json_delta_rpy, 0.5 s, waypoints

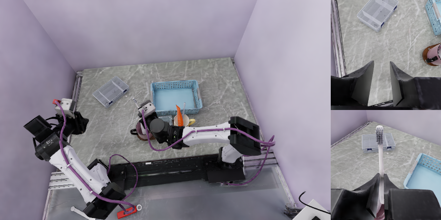R 234 89 235, 85 52 -9, 52 -85 5, 9. L 207 347 261, 85 -21 -48, -23 -97 2, 34. Camera -148 -1 940, 47 -3 -88, -10 -100 -2

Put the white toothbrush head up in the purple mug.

{"right": {"position": {"x": -13.0, "y": 8.4, "z": 7.3}, "rotation": {"roll": 2.4, "pitch": -0.6, "yaw": 0.0}, "grip": 0.00}, "left": {"rotation": {"roll": -0.1, "pitch": 0.1, "yaw": 0.0}, "grip": 0.39}}
